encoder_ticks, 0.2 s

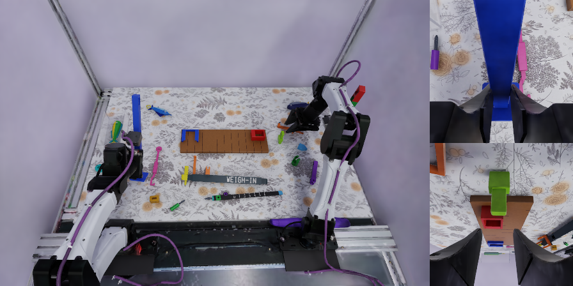R joints -11 129 115 -79 -15 80, 427 -308 103, 0 26 -96, -100 1 0, 39. L joints -2 45 26 -20 3 5, 253 290 108, 77 -9 -63, -14 -99 -4, 20. Camera -199 42 899, 57 -4 -82, -3 -100 2
1926,3516,3358,1144,1877,2955,39,2020,2565,2347,1818,2082,2108,20

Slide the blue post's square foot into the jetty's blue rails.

1926,3516,3358,1144,1877,2955,38,1966,2629,2369,1982,1997,2076,0
